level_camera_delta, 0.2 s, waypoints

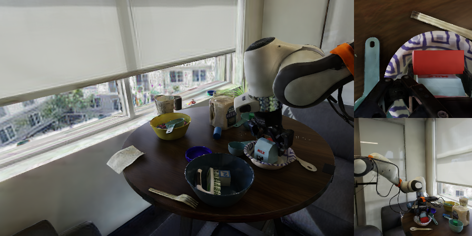R 276 377 589, 23 96 14, 54 -1 -84, 62. Camera 412, -3 38 92, 100 8 0

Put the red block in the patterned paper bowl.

R501498499500500500460
